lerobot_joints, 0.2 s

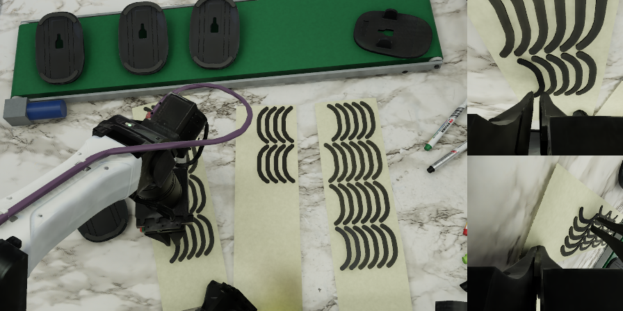R joints 84 109 53 7 16 -64, 129 116 14, 35 60 -72, 49 54 69, 0. L joints -27 96 58 -53 0 -33, 212 180 33, -1 2 -100, 9 -100 -2, 9. Camera 4 0 852, 38 10 -92, 4 -99 -9
{"right_j1.pos": 83.7, "right_j2.pos": 109.3, "right_j3.pos": 52.9, "right_j4.pos": 7.5, "right_j5.pos": 16.4, "right_j6.pos": -64.5, "right_grip.pos": 0, "left_j1.pos": -27.3, "left_j2.pos": 95.5, "left_j3.pos": 58.5, "left_j4.pos": -53.2, "left_j5.pos": 0.0, "left_j6.pos": -33.3, "left_grip.pos": 10}

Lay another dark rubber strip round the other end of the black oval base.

{"right_j1.pos": 83.5, "right_j2.pos": 109.9, "right_j3.pos": 52.8, "right_j4.pos": 5.7, "right_j5.pos": 15.5, "right_j6.pos": -63.8, "right_grip.pos": 0, "left_j1.pos": -28.2, "left_j2.pos": 96.2, "left_j3.pos": 57.2, "left_j4.pos": -51.6, "left_j5.pos": 0.2, "left_j6.pos": -34.6, "left_grip.pos": 10}
